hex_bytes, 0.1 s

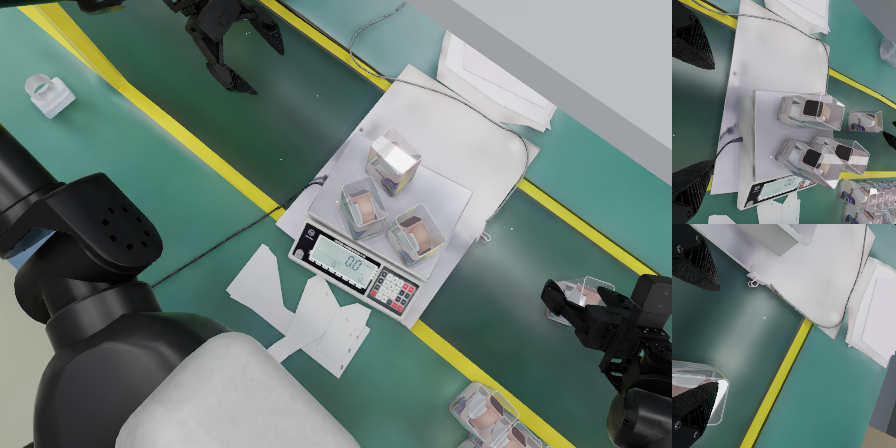R 450 826 72, 8 80 60, 99 1 -14, 89. L -119 720 444, 62 71 -34, -49 0 -87, 89. Camera 1008, 0 98 22, 100 0 0

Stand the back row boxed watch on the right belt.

8896997BE88982975F0B08008008008008008000C6
